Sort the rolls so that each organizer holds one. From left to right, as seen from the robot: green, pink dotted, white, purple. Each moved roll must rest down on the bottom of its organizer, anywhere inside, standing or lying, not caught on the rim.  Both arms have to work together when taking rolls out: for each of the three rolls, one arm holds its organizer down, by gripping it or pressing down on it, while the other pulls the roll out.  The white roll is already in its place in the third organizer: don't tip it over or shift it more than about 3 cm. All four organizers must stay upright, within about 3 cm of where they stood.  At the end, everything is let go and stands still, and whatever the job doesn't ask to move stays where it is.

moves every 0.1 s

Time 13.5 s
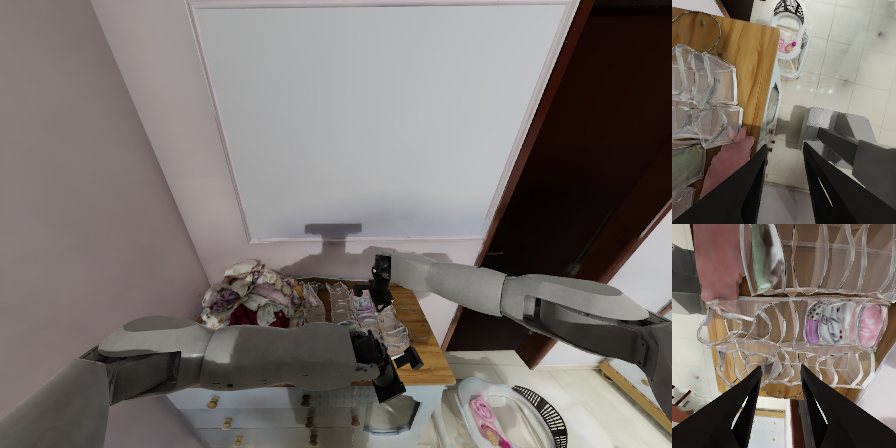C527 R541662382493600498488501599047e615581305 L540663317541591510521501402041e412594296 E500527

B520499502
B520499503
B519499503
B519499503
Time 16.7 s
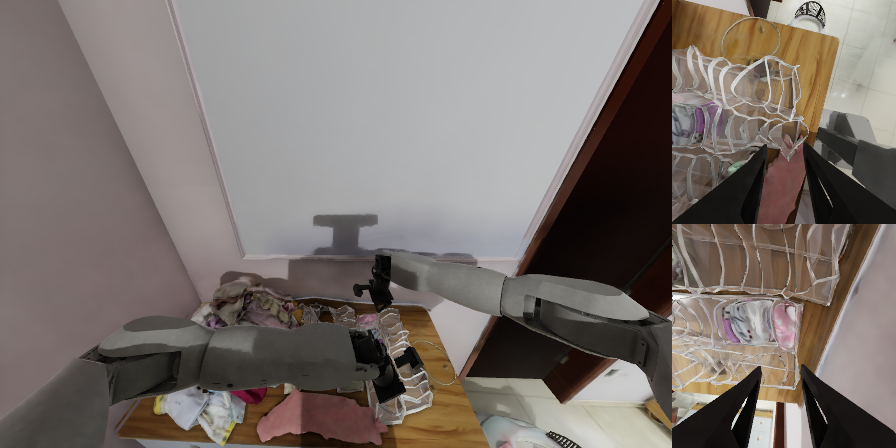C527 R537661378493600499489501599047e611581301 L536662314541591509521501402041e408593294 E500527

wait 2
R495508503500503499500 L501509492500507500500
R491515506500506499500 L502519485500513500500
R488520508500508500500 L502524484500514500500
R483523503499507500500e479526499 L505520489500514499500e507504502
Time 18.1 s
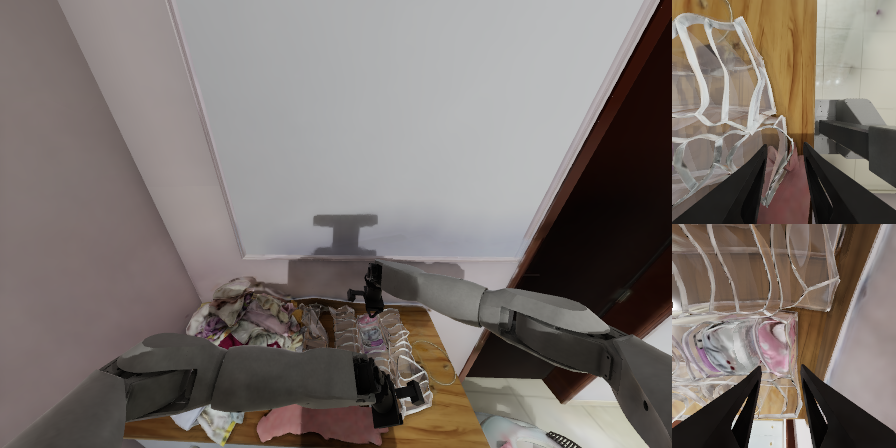C527 R532672381493600500500500600047e603591301 L537682305542591499499499400041e411602290 E500527

R500503499e499506497 L500504502e499512491
Re499506497 L502500501501500500495e499512491
R500502498 L500502496500499500495
R501502497 L497505493498500501490
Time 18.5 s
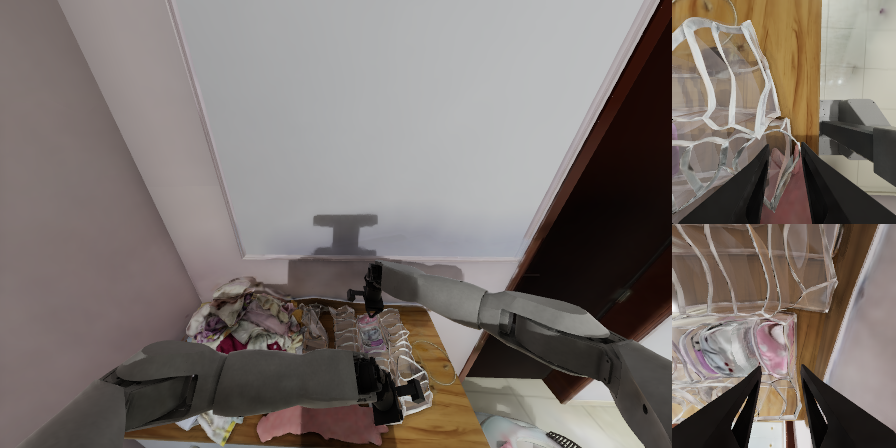C527 R532673381493600501500499600047e603592300 L538683306543590500499501400034e411605289 E500527

R501501498 L499501497499500500490
L499499500500500500490
L500498500500500500490
L500498501500500500490
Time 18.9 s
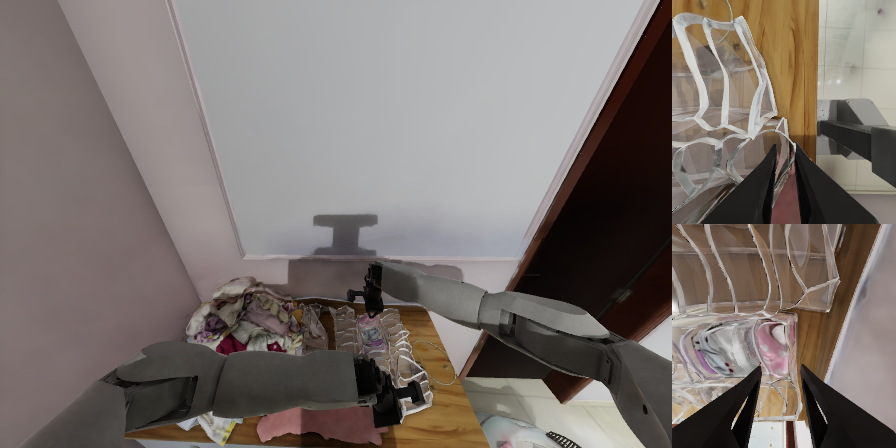C527 R532673381493600501500499600047e603593300 L538683306543591500498500400017e411606288 E500527

L500499500500500500490
L499499500500500500493
L500499500500500500495
L500499500500500500495
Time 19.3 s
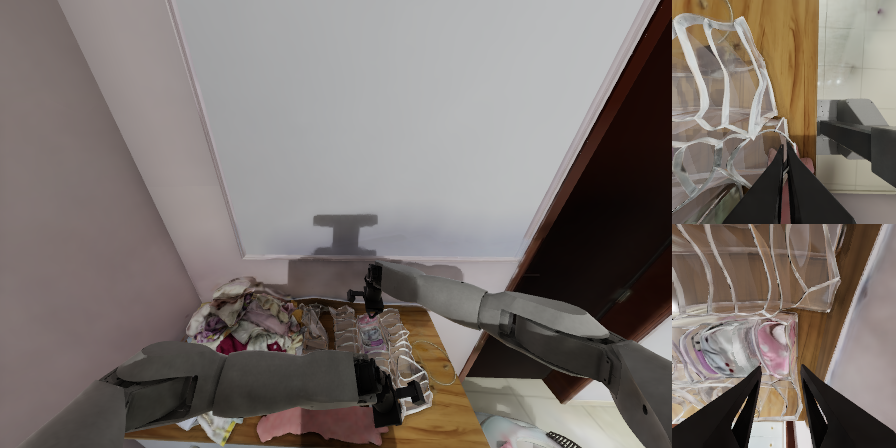C527 R532673381493600501500499600047e603593300 L538683306543590500498500400003e411605288 E500527

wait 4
L500502500500500500505
L500505500
L500507500
L499507500e500509492
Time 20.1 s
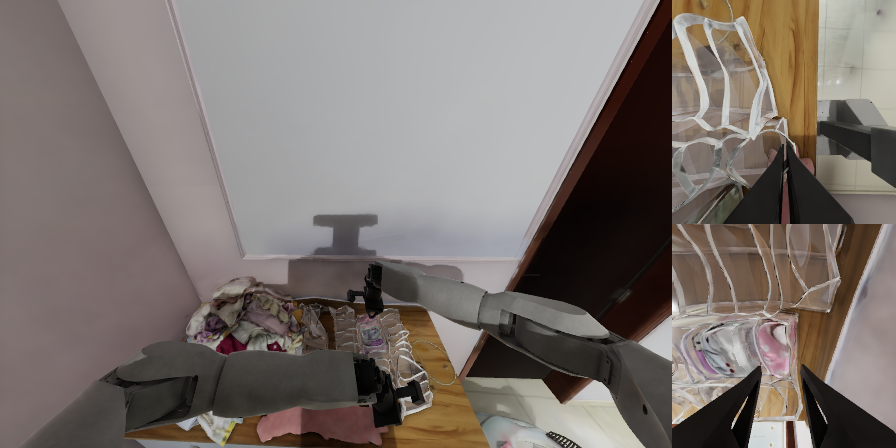C527 R532673381493600501500499600047e603593300 L538683306543590499498500400003e411606288 E500527

L498506501e499509492
L497507498
L498505497
L498505498
L498504498
L498504498
L498503498
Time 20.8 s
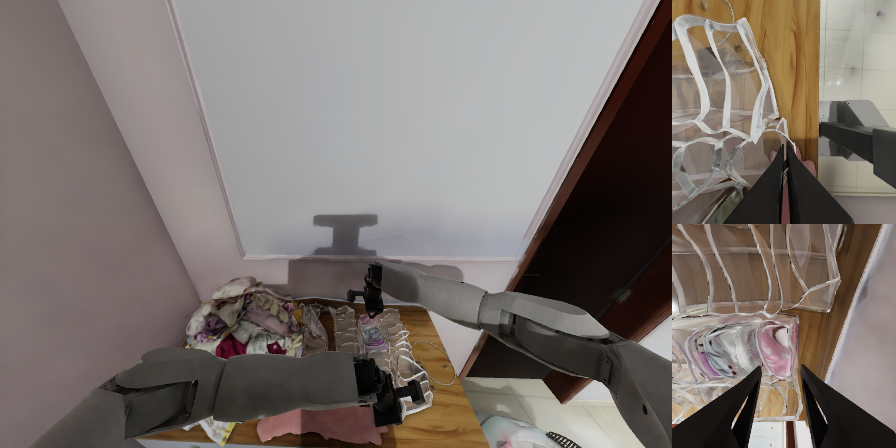C527 R532673381493600500500500600047e603593300 L539684306544590500498500400003e411608287 E500527

L499502498
L498502499
L499502499
L498501499
L498501499
L498501499
hold
L499501499
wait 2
L498501499
R502507499 L498501499
R505514498 L499501498
R505512497
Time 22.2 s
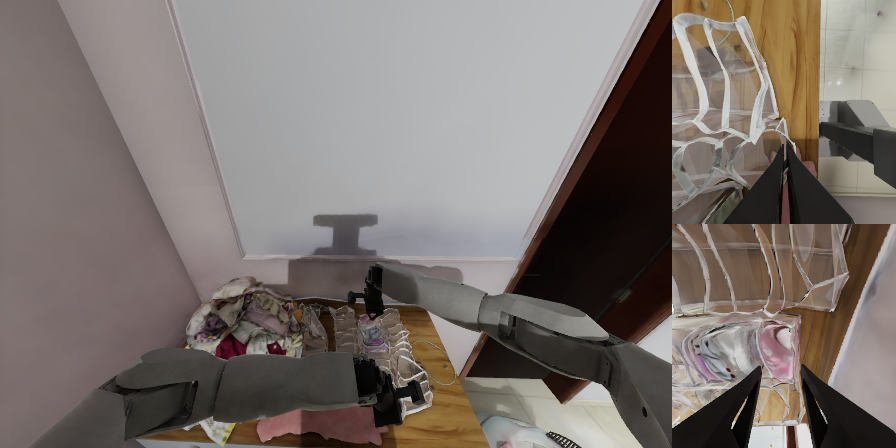C527 R533676380493600500500500600047e603594299 L539684306544590500498501400003e411608287 E500527

R502509498
R501506500
R500504498 L499501499
R500501497
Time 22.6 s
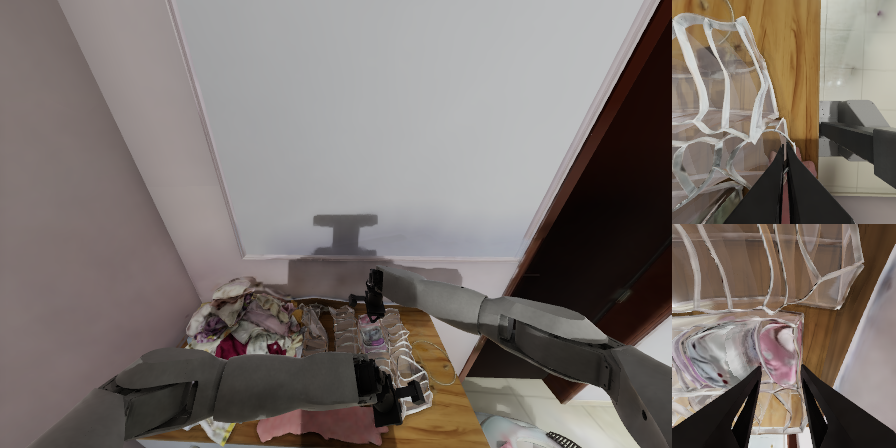C527 R533678380493600500500500600047e603595299 L539684306544590500498501400003e411608287 E500527

R500500495 L498501499
R500498496 L498501499
R502497497 L498501499
R502497499 L499501499
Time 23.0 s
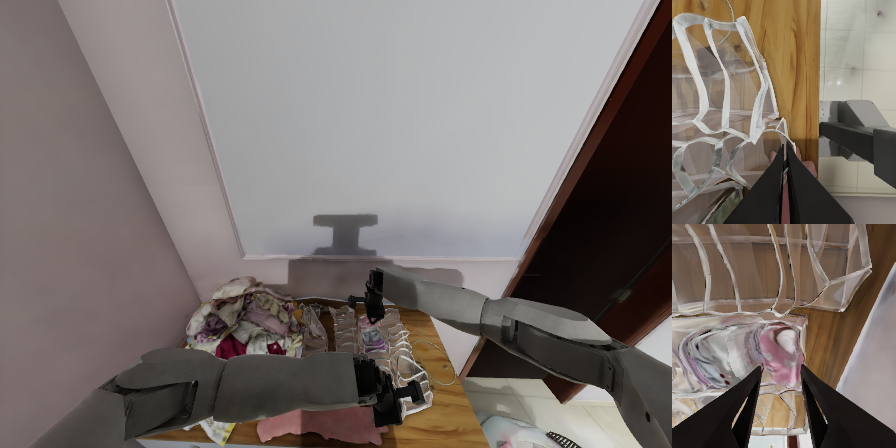C527 R533678378493600500500500600047e604595298 L539684306544590500498501400003e411608287 E500527

R502501500 L499501499
R501504500 L499501499
R501505500 L498501499
R500507500 L498501499
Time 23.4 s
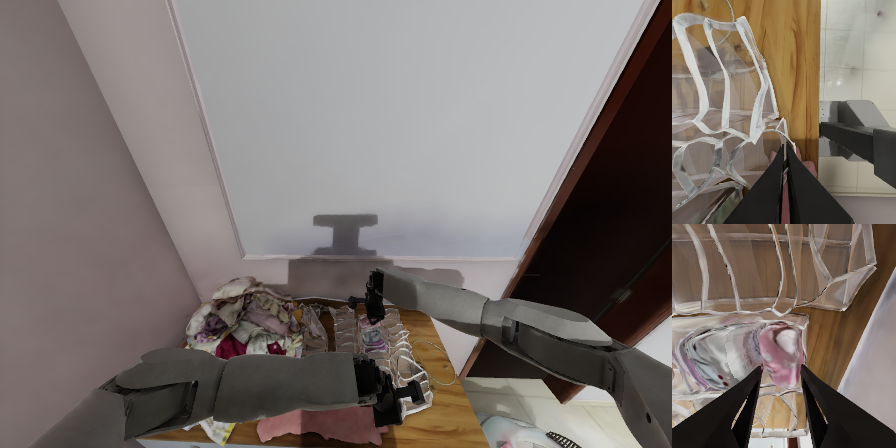C527 R533679378493600500500500600047e604596298 L539684306544590500498501400003e411608287 E500527

R500508500 L499501499
R500508499
R499504499499500500495 L499501499
R498501499500500500495 L498501499
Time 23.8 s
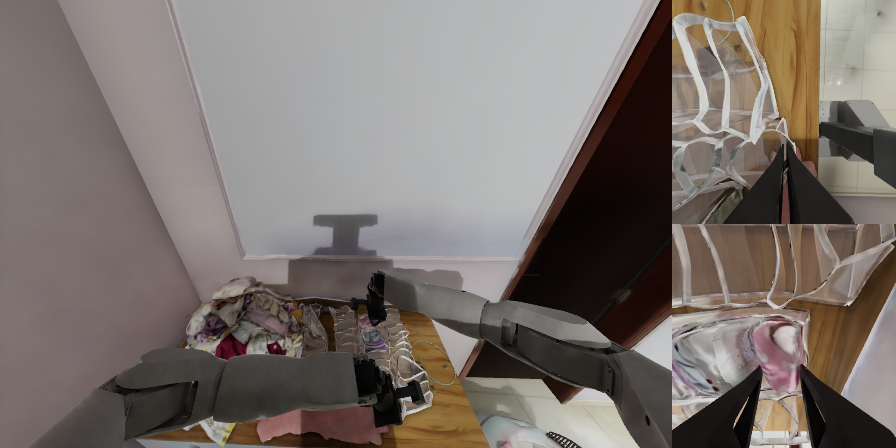C527 R535682378494600500501500600043e604597297 L539684306544590500498501400003e411608287 E500527

R497499500500500500490 L498501499
R498499500500500500490 L498501499
R498499500500500501490 L499501499
R498499500500500501490 L499501498
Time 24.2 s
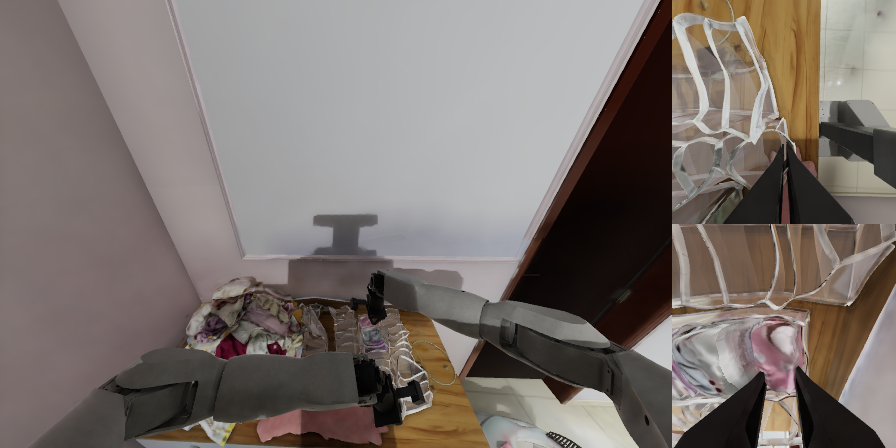C527 R535682378494600500501500600031e603597298 L539684306544590500498501400003e411608287 E500527

R499499500500500500490 L499501499
R499500500500500500490 L498501499
R498499500500500500495 L498501499
R499499500500500500495 L499501499
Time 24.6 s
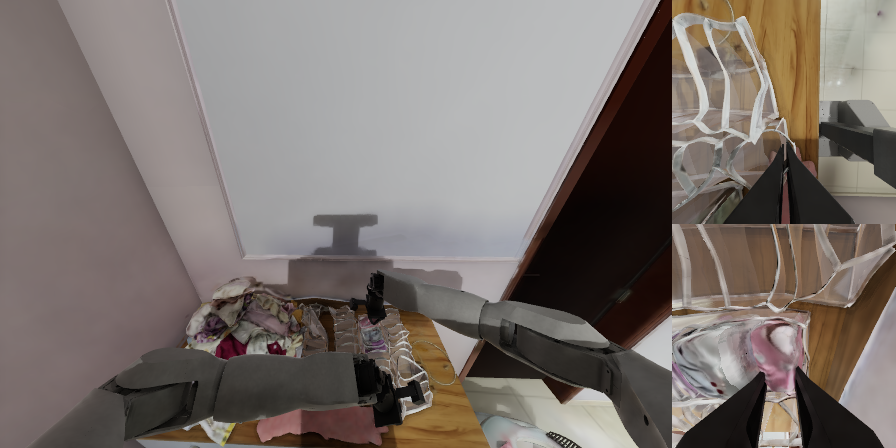C527 R534682378494600500501500600031e603597298 L539684306544590500498501400003e411608287 E500527

R500498500500500500495
R501499500500500500505 L499501499
R501499501 L498501499
L498501499
L498501499
hold
L499501499
L499501498
L499501499
L498501499
L498501499
L498501499
L499501499
R500483500
R500466500 L499501499
R500455501 L498501499
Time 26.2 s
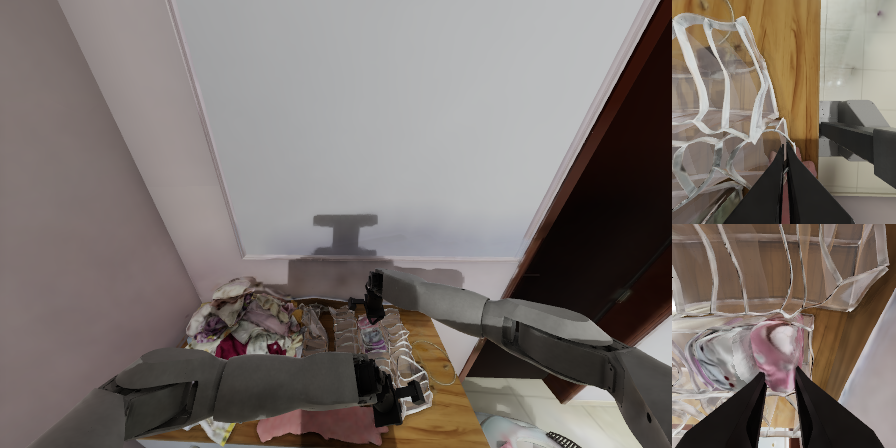C527 R533676376494600498500502600031e605594298 L539684306544590500498501400003e411608287 E500527

R502450507 L498501499
R504452506 L499501499
R504455503
R498467501500494500500 L499501499
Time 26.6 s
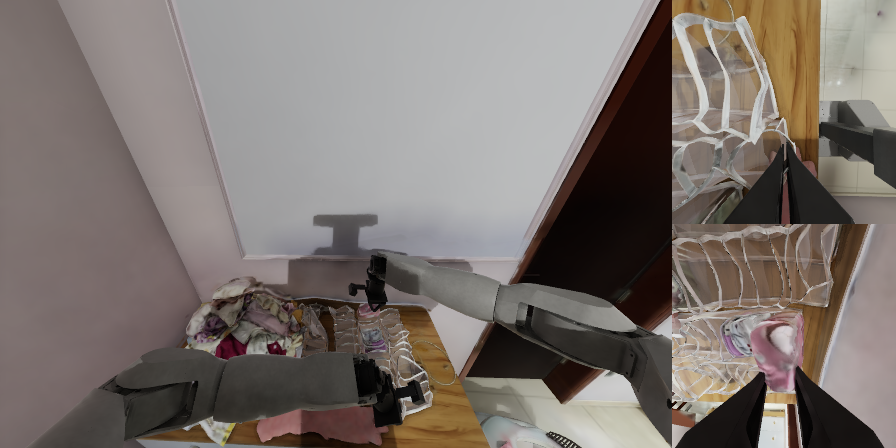C527 R533659378494600499499501600031e609586300 L539684306544590500498501400003e411608287 E500527

R494477502501488500500 L498501499
R490487501501484500500 L498501499
R489492501500482500500 L498501499
R486496499500480500500e489501504 L499501499
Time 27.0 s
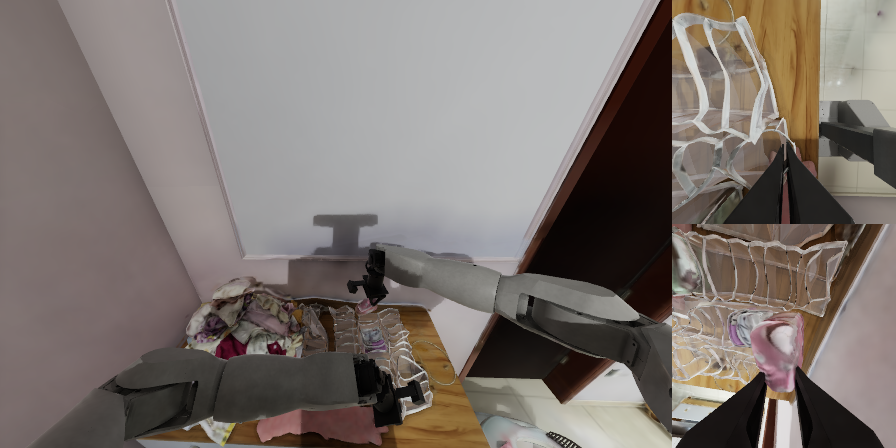C527 R531654378494600498477500597031e608582302 L539684306544590500498501400003e411608287 E500527

R484495500500480500500e488502504 L499501499
R485496500500481500500 L498501498
R487498499500481500500 L498501499
R486495500500481500500
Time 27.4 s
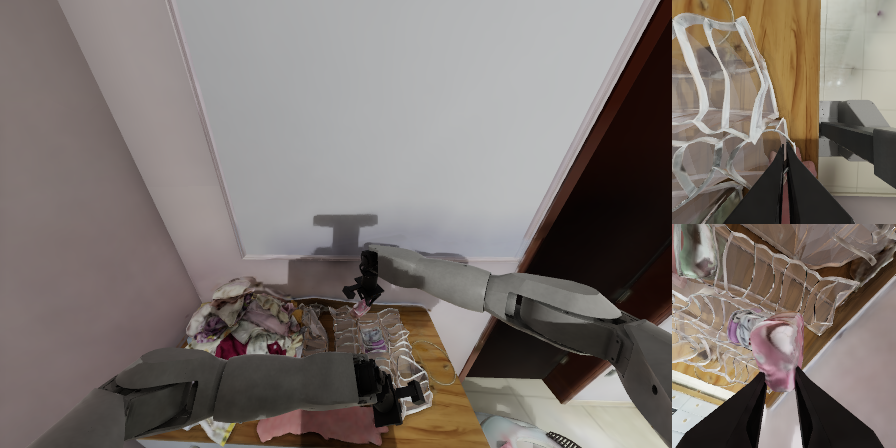C527 R526655378494600496451501587031e603582304 L539684306544590500498501400003e411608287 E500527

R486493502500481500500
R486493502501481500500 L499501499
R485493501501481500500e488501504 L499501499
R487494500500481500500e487502503 L499501499
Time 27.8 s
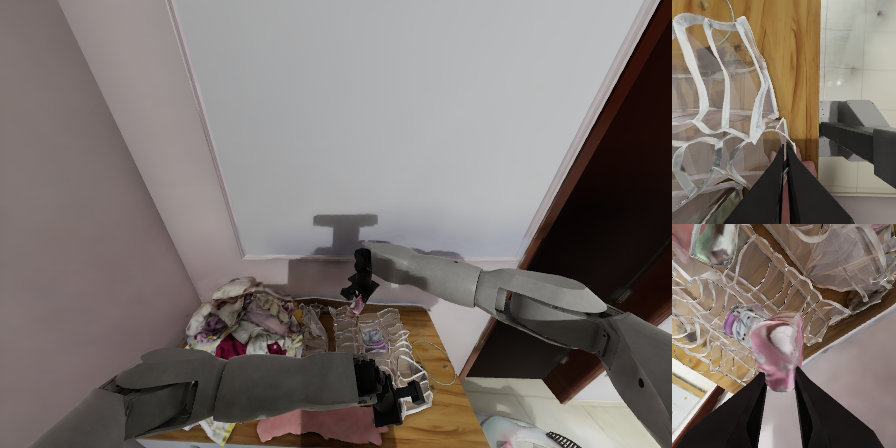C527 R521652379495600495429500570031e599581306 L539684306544590500498501400003e411608287 E500527

R486496500500481500500 L498501499
R487499499500481499500 L498501499
R486497500500480499500 L498501499
R485494501500480500500 L499501499
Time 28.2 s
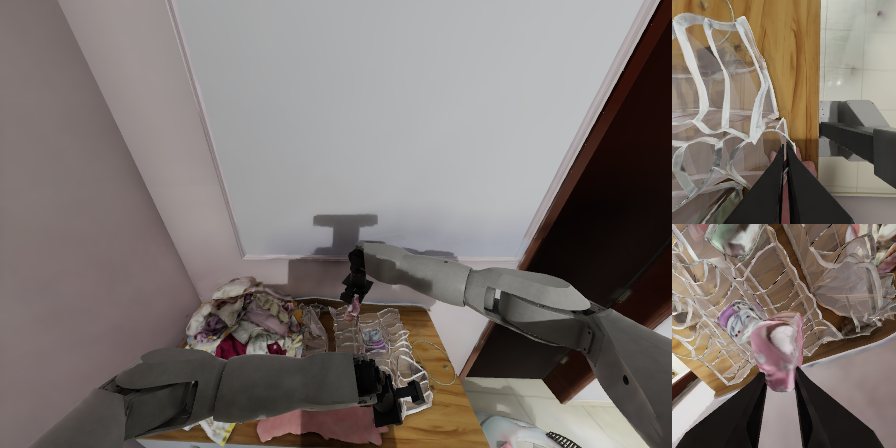C527 R516653378497600493412501548031e594581307 L539684306544590500498501400003e411608287 E500527

R486492502501481500500 L499501499
R487493502501481500500
R487495501500481500500e487501502 L498501499
R487497501500481500500e487503502 L498501499
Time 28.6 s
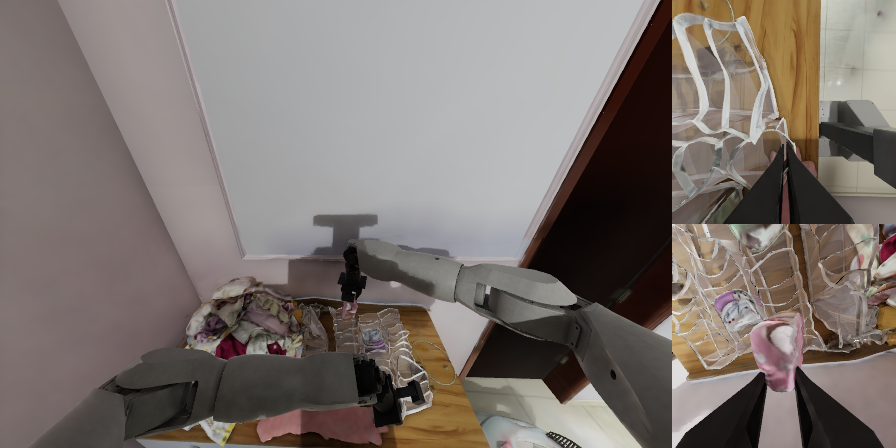C527 R511650379498600493403500522031e590580309 L539684306544590500498501400003e411608287 E500527

R487499500500481500500 L499501499
R491506498500487500500 L499501498
R494509499500494500500 L499501499
R497509500 L498501499
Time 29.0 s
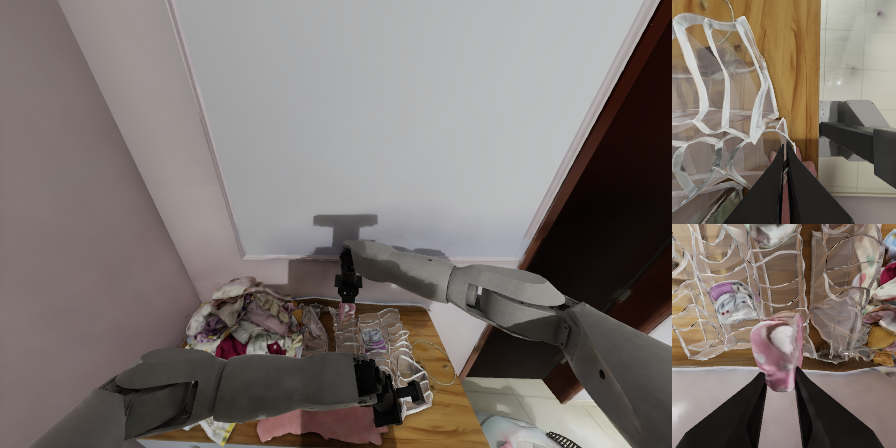C527 R508652379500600493400500507031e586581309 L539684306544590500498501400003e411608287 E500527

R498508500500498500500 L498501499
R497507499500497500500 L498501499
R496507499
R496507500500498500500e495508498
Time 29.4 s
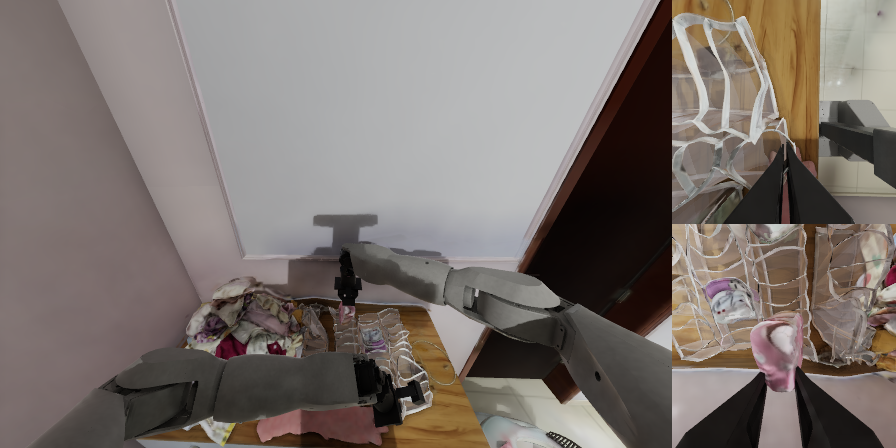C527 R508655379500600493400500505030e585582309 L539684306544590500498501400003e411608287 E500527

R496506500e496508498
R498505498
R499502498
L499501498
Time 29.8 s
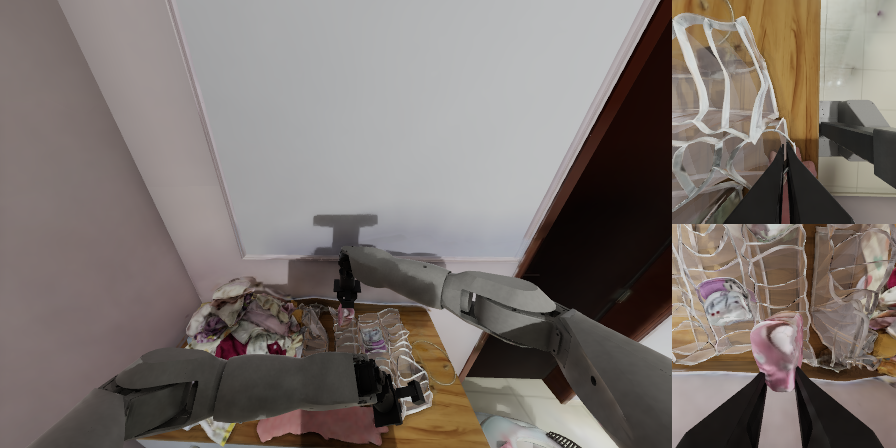C527 R507657379500600492400500504030e584585308 L539684306544590500498501400003e411608287 E500527

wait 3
L499501499
hold
L498501499
L498501499
L499501499
L499501499
L498501499
R500513499500499500500 L498501499
R499527498500498500500 L499501499
R498536497 L499501498
